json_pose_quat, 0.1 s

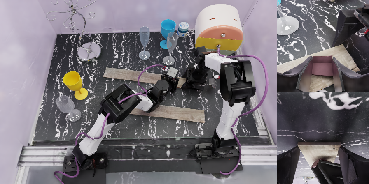R 374 -223 12, 4 16 -99, -96 26 0, 69. L 390 -167 33, 77 -62 -15, -62 -78 6, 36. Camera -174 47 962, 47 -1 -88, -8 -100 -3
{"right": {"position": [0.374, -0.223, 0.012], "rotation": [0.067, -0.604, 0.792, 0.053], "gripper": 0.069}, "left": {"position": [0.390, -0.167, 0.033], "rotation": [0.235, 0.723, -0.230, 0.608], "gripper": 0.036}}

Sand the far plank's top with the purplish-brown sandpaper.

{"right": {"position": [0.369, -0.226, -0.018], "rotation": [0.051, -0.605, 0.793, 0.046], "gripper": 0.050}, "left": {"position": [0.374, -0.178, 0.001], "rotation": [0.247, 0.740, -0.270, 0.564], "gripper": 0.000}}
